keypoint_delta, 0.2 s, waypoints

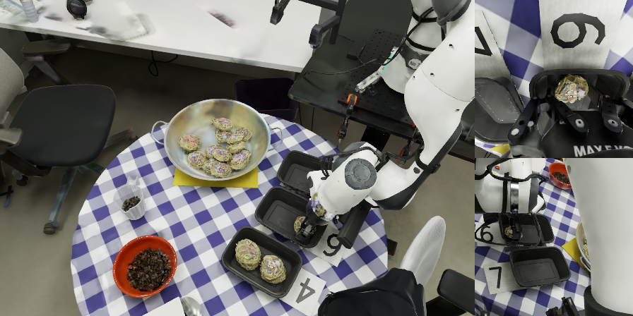R 190 941 457, -19 97 12, -54 0 -84, 66. Camera 958, 0 80 60, 100 0 0

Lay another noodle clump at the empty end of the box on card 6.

R507465499505500503499501495
